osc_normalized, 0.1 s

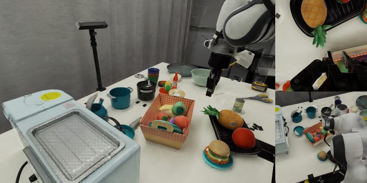R 512 -116 175, 3 3 -100, -7 100 3, 28. Camera 362 545 502, 56 -68 -47, -77 -64 1

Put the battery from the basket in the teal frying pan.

[0.051, 0.063, 0.005, -0.002, 0.002, -0.052, 0.37]
